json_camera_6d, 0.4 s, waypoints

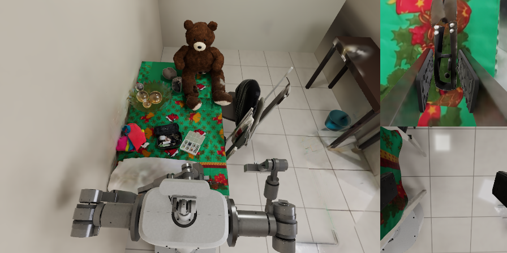R 430 305 1376, 3 32 95, 100 3 -4, 94. L 108 388 1379, 41 50 76, 4 82 -57, 23. Camera 1395, 2 -57 -82
{"right": {"position": [0.430, 0.305, 1.376], "rotation": [0.041, -0.946, 0.323, 0.999, 0.029, -0.042], "gripper": 0.094}, "left": {"position": [0.108, 0.388, 1.379], "rotation": [0.912, -0.259, -0.319, 0.037, 0.824, -0.565], "gripper": 0.023}}

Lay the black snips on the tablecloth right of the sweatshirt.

{"right": {"position": [0.430, 0.305, 1.376], "rotation": [0.041, -0.946, 0.323, 0.999, 0.029, -0.042], "gripper": 0.094}, "left": {"position": [0.109, 0.397, 1.391], "rotation": [0.912, -0.264, -0.315, 0.042, 0.822, -0.568], "gripper": 0.023}}
